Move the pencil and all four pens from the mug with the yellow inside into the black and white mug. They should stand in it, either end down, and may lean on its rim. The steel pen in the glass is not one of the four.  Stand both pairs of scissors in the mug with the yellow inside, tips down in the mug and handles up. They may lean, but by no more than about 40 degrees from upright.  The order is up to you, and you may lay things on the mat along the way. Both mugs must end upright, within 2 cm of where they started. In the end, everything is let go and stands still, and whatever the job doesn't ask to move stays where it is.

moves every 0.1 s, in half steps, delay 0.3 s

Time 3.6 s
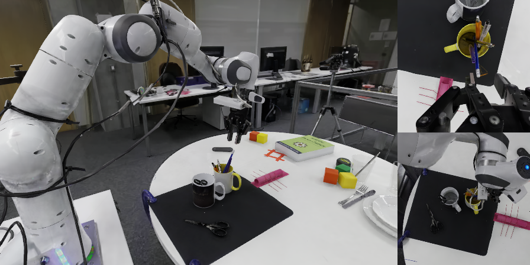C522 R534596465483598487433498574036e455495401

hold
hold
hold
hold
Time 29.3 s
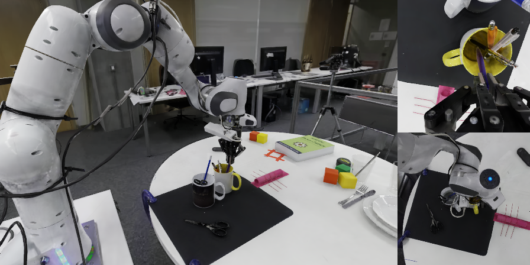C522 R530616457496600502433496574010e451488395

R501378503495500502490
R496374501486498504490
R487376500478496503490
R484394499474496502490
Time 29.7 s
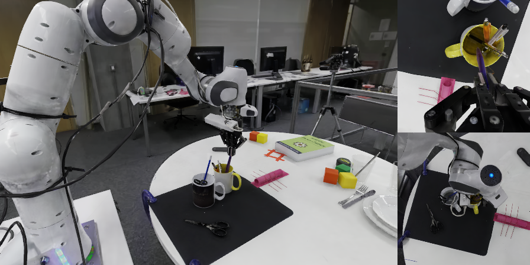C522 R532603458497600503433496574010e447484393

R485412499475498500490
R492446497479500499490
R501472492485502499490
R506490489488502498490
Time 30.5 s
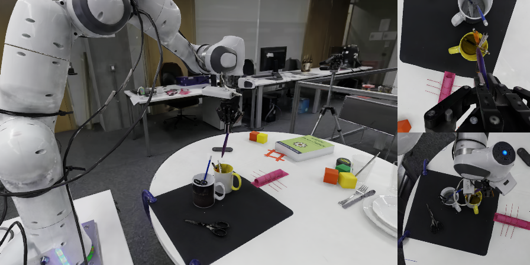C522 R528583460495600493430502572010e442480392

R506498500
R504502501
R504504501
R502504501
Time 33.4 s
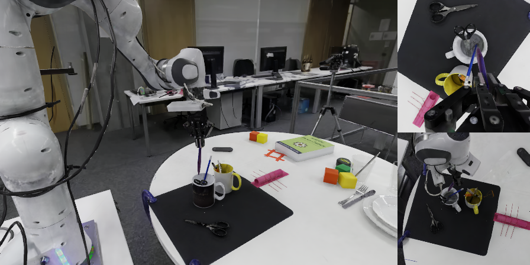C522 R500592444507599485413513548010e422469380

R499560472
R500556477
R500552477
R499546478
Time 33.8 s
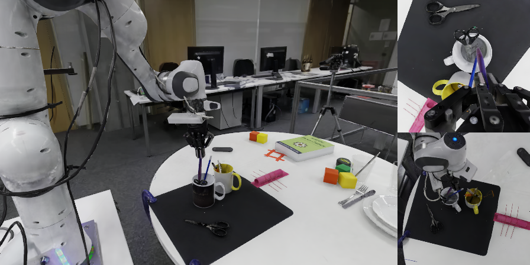C522 R500601441507599485413513548010e425470382

R498540480
R498534482
R497530484
R495526484
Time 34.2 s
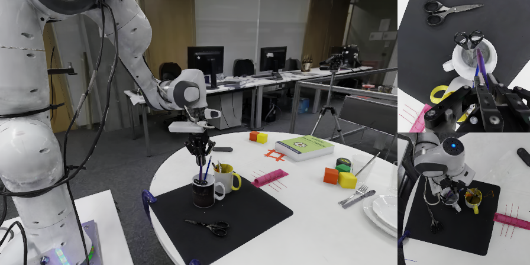C522 R500609438507599485413513547010e428471384

R494526485
R494526485
R496524486
R496518488503500497516
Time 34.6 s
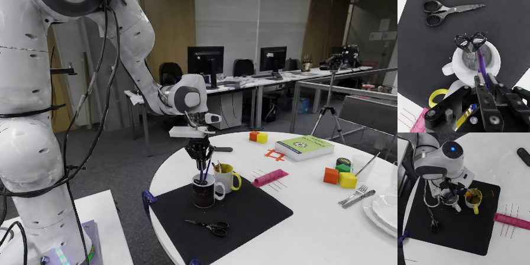C522 R501612437507599485413513547010e430472385

R495512490503500497516
R494508492503500497516
R494506492504500499508
R494506494
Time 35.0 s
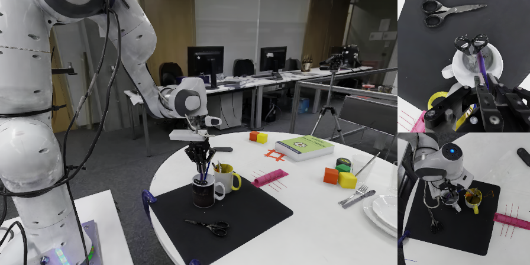C522 R501614436507599484412513546014e431473385

R494506494
R493502496
R494498498
R496496501
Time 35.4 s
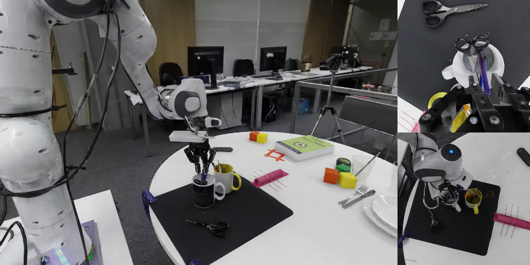C522 R501615435507599485413514547026e431473385

R497494501
R497494501
R498494499
R498494499
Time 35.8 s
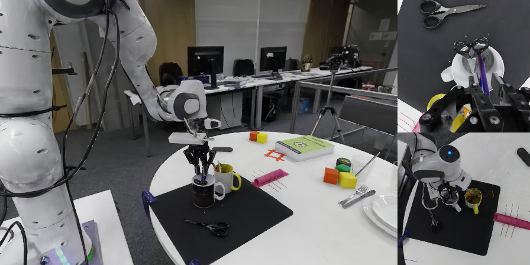C522 R500616435507599486413513547026e431473385

R499496497
hold
hold
hold
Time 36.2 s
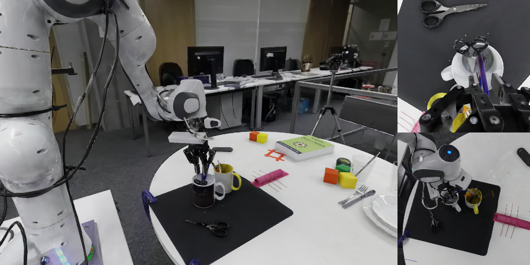C522 R500615435508599486413513547026e431473385

hold
hold
R496464505
R492428510
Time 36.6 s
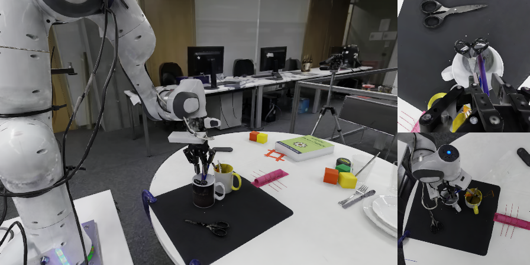C522 R500615435508599486412513546026e430472384

R492386518500502500510
R493354525500500500510
R509360535499486502508
R523376544501470504500
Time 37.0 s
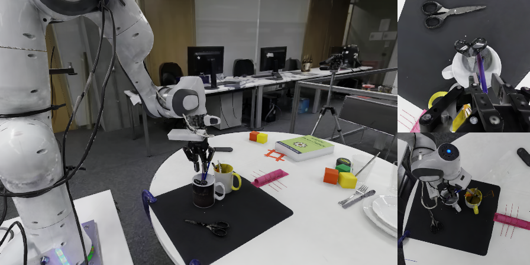C522 R500611435507599486412513546027e428471383

R541420559502460507500
R554456569501454509500
R564498577499454508500
R569528583499454510500
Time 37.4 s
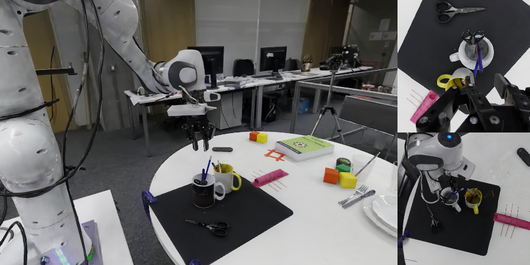C522 R501590440509599488409513539036e419468377

R559542573499464510500
R555560568499462510500
R551568560499460510500
R542558550500468506500
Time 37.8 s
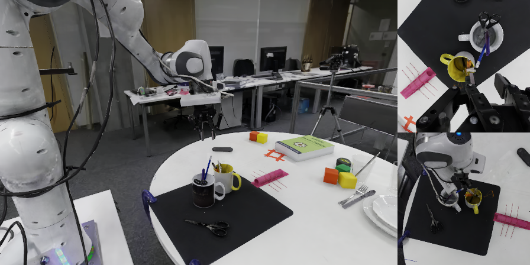C522 R508585448509599491402511516036e423469380

R539558545502472505500
R535554540502476505500
R532550536503478503500
R531546534503482503500
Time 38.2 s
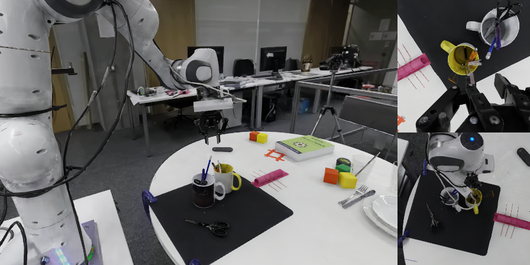C522 R513592453507599491400507497036e431473386

R526540530503488503500
R524536527504490501500
R522532527504490501500
R521532526504490501500
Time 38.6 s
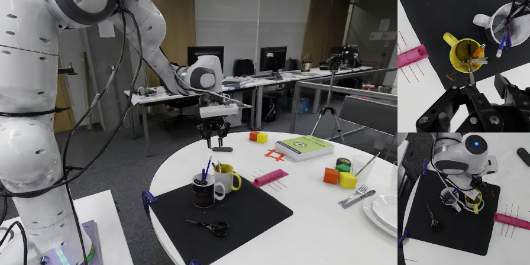C522 R515598456506600492401505485036e435475388

R521532526504492501500
R521532526504492501500
R521530524504494501500
R520526522
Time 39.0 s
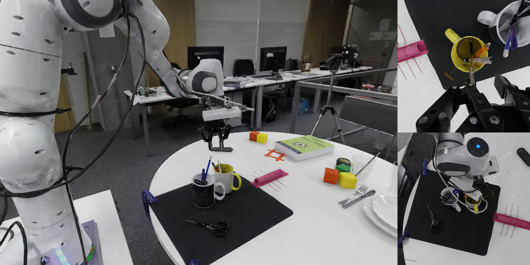C522 R516601457506600493402504480036e437477390

R518520521
R516516520
R514516520
R513514517
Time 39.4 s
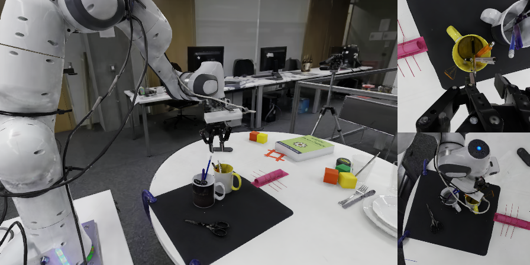C522 R517603457505600493403504477036e439478391

R509512511
R506508506
hold
hold
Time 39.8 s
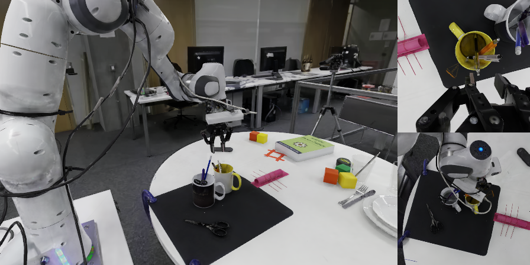C522 R518604459505600495403504477036e440479392

R497496497
R497496497
R497496497
R497496497
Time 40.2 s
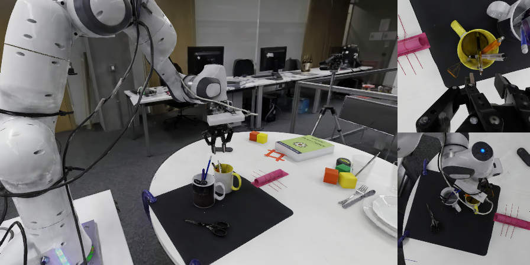C522 R519605460505600495403504477036e442480393

R497496497
R497496497
R497496497
R497496497
R497520501496500499500
R500544506
R502562505
R505576504494500498500
R506572502494500498500
R508562501495500496500
R509544499496500494500
R510530497496500494500
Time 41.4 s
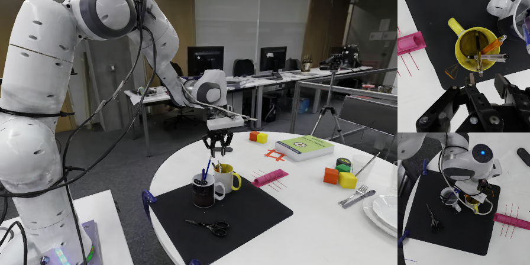C522 R518611461504600495403502476036e444482394

R510518497494500494500
R510512495494502494500
R510512497494502494500
R510512497496502494500
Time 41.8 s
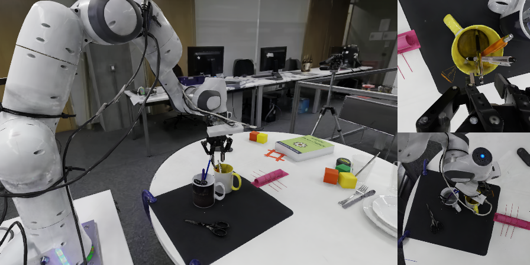C522 R518617461503600495403502476036e446484396

R510512497496502494500
R507512498496502494500
R504510499497502497464
R501506503499500497464
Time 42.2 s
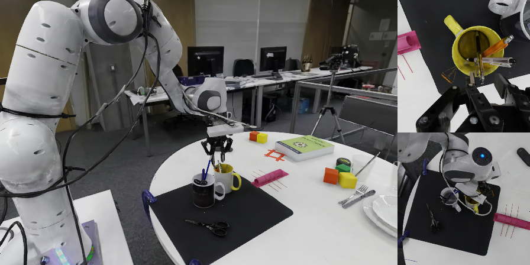C522 R518617460504600494403502476036e446485396

R503502503500500500467
R504498501500500500476
R504498499500500500485
R502498501500500500488
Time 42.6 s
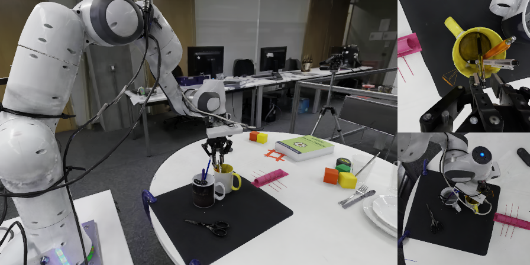C522 R518619460506600492403504476019e446485397

R502498501500500500488
R500500500500500500488
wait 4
R494480506
R490462511
R485432526
R477408536
R474380533502504505490
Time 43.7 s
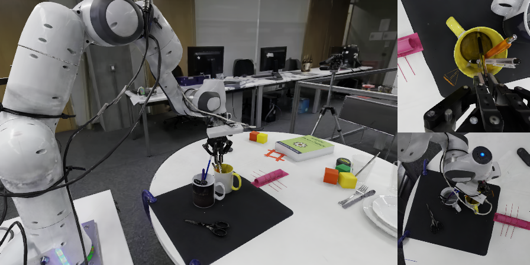C522 R519618461506600493403504476011e446485397

R473362524506508506490
R475354498516514510490
R478354473525520515490
R478374459525518515490
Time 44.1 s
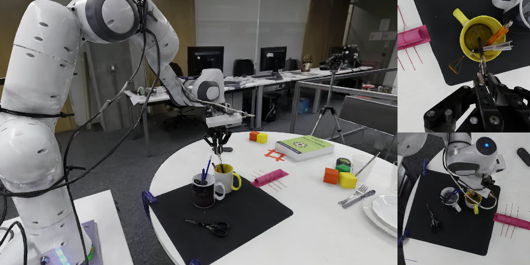C522 R519607467507600493403505476011e443483396

R476394452523512514490
R471434462515506512490
R466466476509500510490
R464488488506498508490
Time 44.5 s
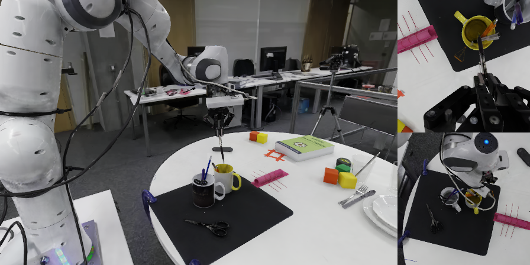C522 R520587466504600502401504487011e437477389

R467498493506496508490
R468498493506496508490
R473494493506496508490
R480492491504496506490
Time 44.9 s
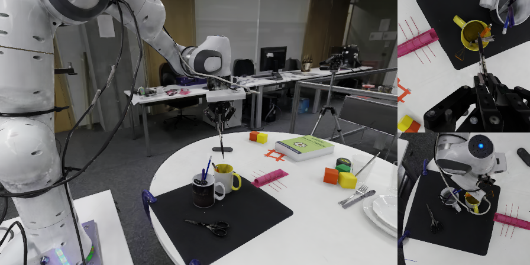C522 R520582463503600506401503490011e433474386

R486490491
R491492495
R494496498
hold
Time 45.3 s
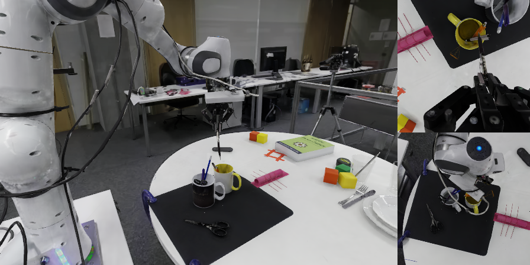C522 R517582463500600508401501489011e432473385

hold
R504504501
R504504501
R504502501
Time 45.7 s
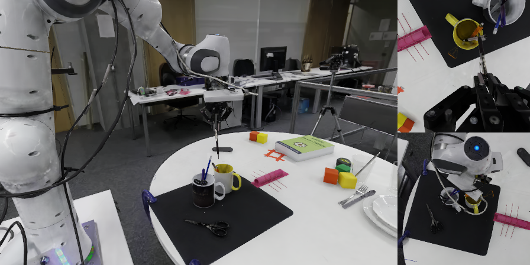C522 R516581462499600508401500488011e431472384

R504502501
R504502501
R504502501
R503502503
R503502503
R499468497504500501490
R496434492508502503490
R489394482512502502490
R482364473516502503490
R470370458520502505490
R459390446520502505490
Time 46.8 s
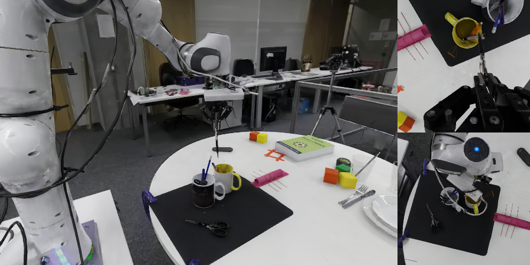C522 R516578462498599511401499489011e430472382

R451446432520502505490
R443496421518502504490
R449522432512502502490
R453544435510502501490
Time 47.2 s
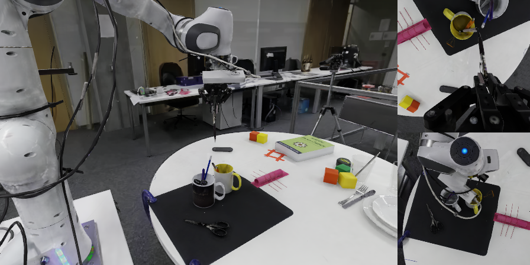C522 R513560458495598521401497490011e421468376

R457554441511502499490
R458564439513502498490
R470546452510504497490
R471550454508504496490
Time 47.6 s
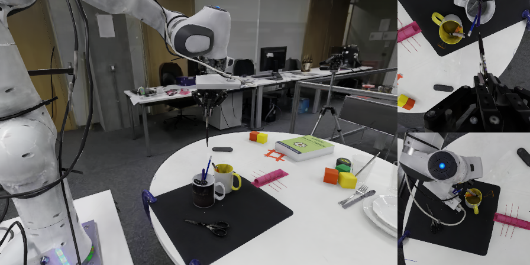C522 R506563448491596528401494489011e413466370

R474556459508504496490
R476552466508502496490
R481566470506502496490
R487576476504502495490
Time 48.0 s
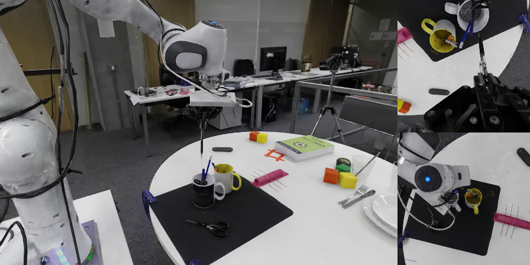C522 R502571442490594531401493490011e411465368

R493560485502502494490
R495570490
R499580496
R500566500
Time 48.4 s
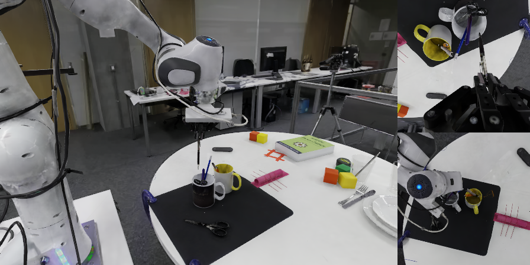C522 R499581438490593534401493490011e411465368

R500574500
R500576500
R502562501
R501562498
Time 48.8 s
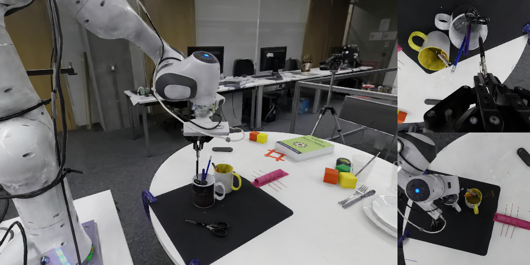C522 R497590437491593535401494491011e414466370

R501556498
R501554498
R500548500
R500542500
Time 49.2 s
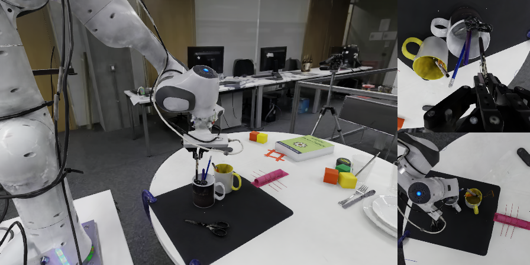C522 R497599436490593535401493491011e419467373

R502536501
R502530501
R502528501
R500528500
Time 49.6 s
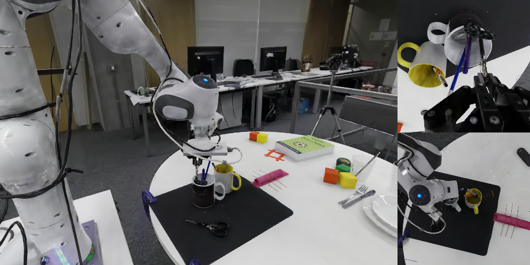C522 R496606436490593535401493491011e423468375

R500528500
R500526500
R502520501498500495515
R502514501498500495515
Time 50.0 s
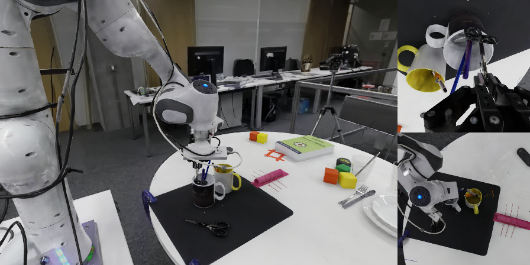C522 R496608436490593535401493491011e425469376

R501508503498500495515
R501506503498500495507
R501506503
R501506503
